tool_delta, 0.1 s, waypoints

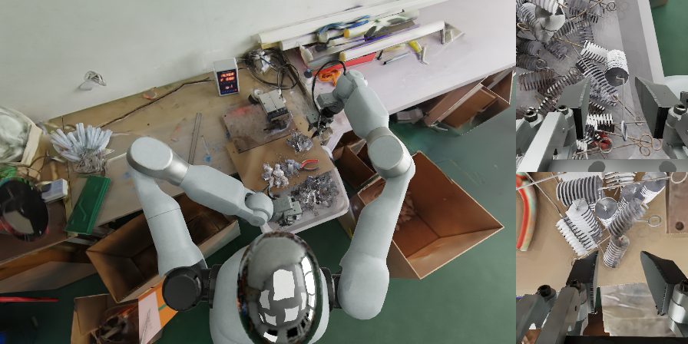R 246 1017 590, -29 95 -11, -33 1 94, 37. L 148 1044 221, 50 86 10, 21 -1 -98, 41. Camera 1090, 1 93 37, 100 -1 0

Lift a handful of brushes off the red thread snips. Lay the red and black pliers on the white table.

R503467453499500499520 L487495464506491488501
